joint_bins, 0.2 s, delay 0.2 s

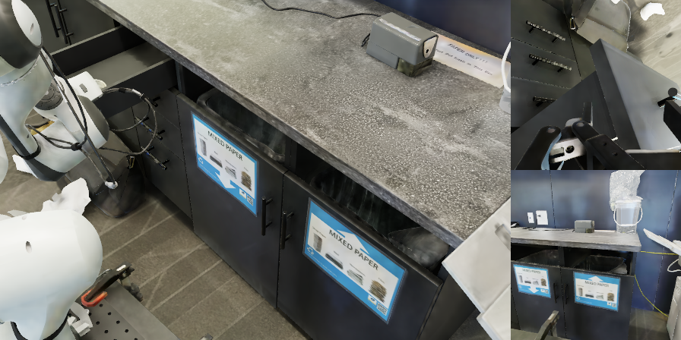R joints 69 54 -19 -110 -21 211 48, 411 621 -83, 38 60 -70, -67 70 24, 71. Camera -28 -452 752, 51 50 -70, 70 -72 0

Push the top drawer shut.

127 131 126 133 131 127 129 204
